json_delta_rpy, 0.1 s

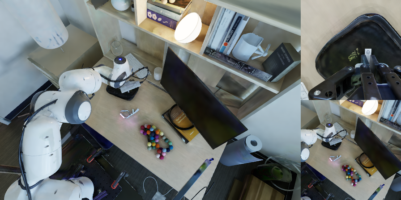R 643 273 38, 1 1 -100, -90 43 -1, 9. Camera 282 -257 1076, 35 29 -89, 64 -76 0

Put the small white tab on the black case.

{"arm": {"grip": 0.00}}
